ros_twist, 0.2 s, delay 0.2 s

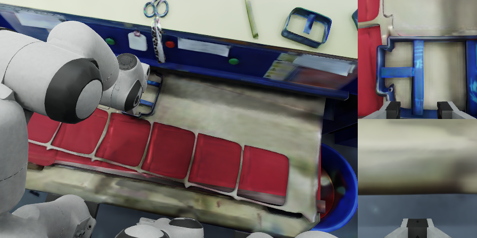R 4 1 -18, 3 -1 -100, -1 -100 1, 0. L 497 206 91, 0 1 -100, 100 -9 0, 38. Camera 157 -25 1015, 28 5 -96, 18 -98 0

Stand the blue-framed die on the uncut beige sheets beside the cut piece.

right_twist: {linear: {x: 0.000, y: 0.000, z: -0.005}, angular: {x: 0.00, y: 0.00, z: 0.00}}
right_gripper: {position: 0.000}
left_twist: {linear: {x: -0.005, y: 0.000, z: 0.005}, angular: {x: 0.00, y: 0.00, z: 0.00}}
left_gripper: {position: 0.038}
